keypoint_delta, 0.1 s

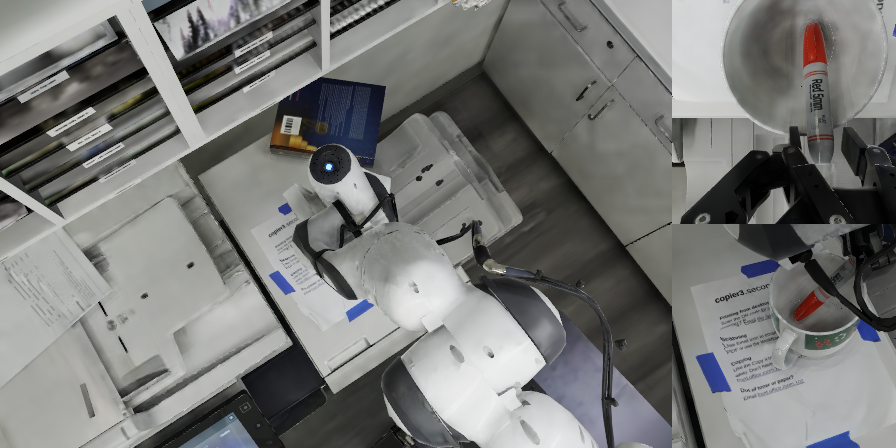R 38 1287 374, 12 99 7, -53 0 85, 39. Camera 1391, 0 97 25, 100 0 0

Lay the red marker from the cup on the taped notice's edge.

R499497496496500504500499496
